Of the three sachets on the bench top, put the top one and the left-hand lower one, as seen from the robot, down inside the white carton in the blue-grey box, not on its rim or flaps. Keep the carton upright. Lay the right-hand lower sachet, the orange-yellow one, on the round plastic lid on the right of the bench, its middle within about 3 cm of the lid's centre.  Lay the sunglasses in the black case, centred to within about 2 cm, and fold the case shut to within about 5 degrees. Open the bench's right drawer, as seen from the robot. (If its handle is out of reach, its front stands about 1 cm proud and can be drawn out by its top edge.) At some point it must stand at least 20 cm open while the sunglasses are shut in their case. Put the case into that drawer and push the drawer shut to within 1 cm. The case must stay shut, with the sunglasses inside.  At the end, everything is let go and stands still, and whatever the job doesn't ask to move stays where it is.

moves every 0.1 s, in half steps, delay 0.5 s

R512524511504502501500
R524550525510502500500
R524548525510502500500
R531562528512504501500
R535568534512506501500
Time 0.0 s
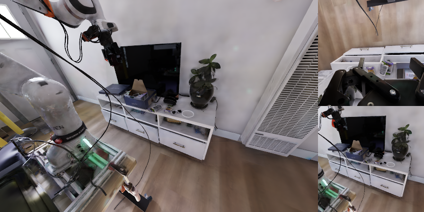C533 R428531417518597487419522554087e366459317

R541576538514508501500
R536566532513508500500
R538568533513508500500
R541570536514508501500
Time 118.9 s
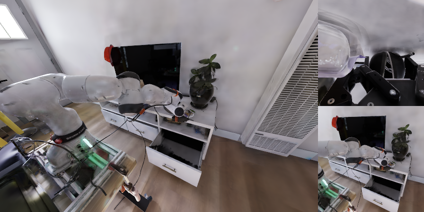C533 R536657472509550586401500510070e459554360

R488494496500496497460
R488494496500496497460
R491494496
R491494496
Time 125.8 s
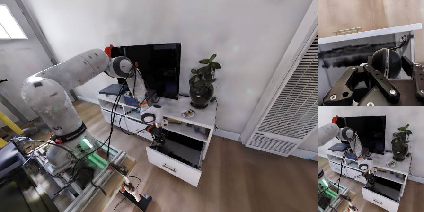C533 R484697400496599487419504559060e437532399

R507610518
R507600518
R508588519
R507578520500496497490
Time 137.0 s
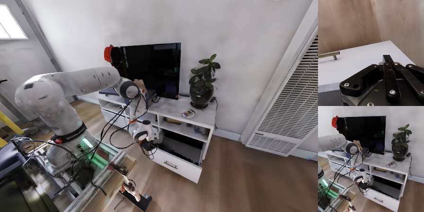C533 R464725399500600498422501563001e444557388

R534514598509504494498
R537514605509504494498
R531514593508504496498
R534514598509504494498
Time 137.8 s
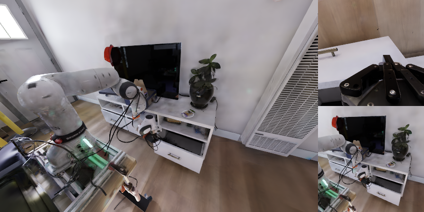C533 R473724421505600505422501563001e440559392

R537506600509504494498
R537504598508504493498
R529504579506504495498
R526504569506504495498
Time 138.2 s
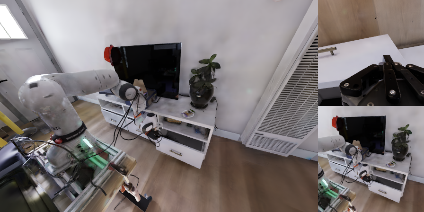C533 R478724431508599509422500563001e437562393

R524504558505504496498
R523506550504504495498
R519506542
R517504538
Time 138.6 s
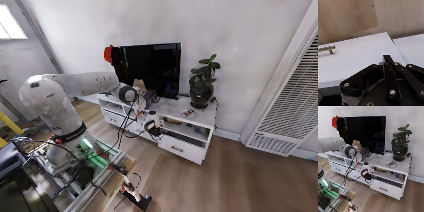C533 R482723442510599512422500563001e435566394

R516500535
R516498535
R516496535502502497498
R516494535
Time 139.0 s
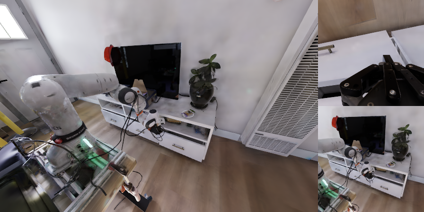C533 R485723448511598514423500563001e433568394

R515496534
R511498528
R509500524
R506502519
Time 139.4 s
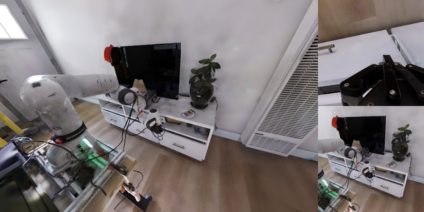C533 R486723451512598515423500563001e432570394

R505502516
R505502516
R505502516
R504502515
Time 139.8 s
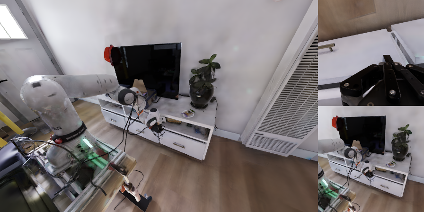C533 R487722453513598516423500563001e432570394

R504502515
R504500515
R505498514
R506496515
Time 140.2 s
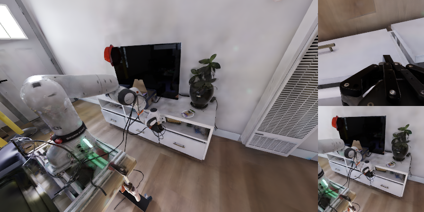C533 R488722453513598516423500564001e431571394

R506496515
R506496515
R506494515
R506494515
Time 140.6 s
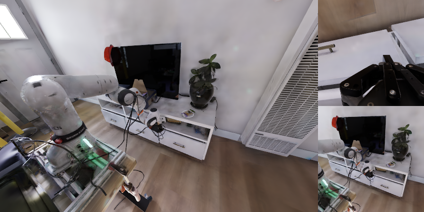C533 R487722453513598515423500564001e431572394

R506494515
R496480489
R486466465
R486466465
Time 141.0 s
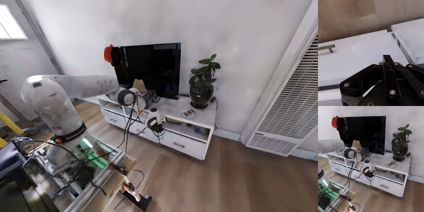C533 R487723453513598514423500564001e431572394

R474434435503500500514
R460404410502500501509
R454366401504498501528
R452384417500498503519
R446362422501496506519
R442344427502494504533
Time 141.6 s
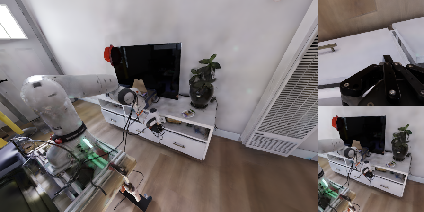C533 R488721452516597517424501565003e432569395

R444372441502494504524
R444358435503492502522
R443350432504492501537
R446378442504492501529
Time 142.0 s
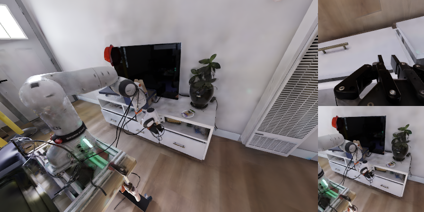C533 R488710444520596519425502566026e437555396

R446366439504492501520
R448376443504492501523
R450380447504492501514
R452408457503490502510
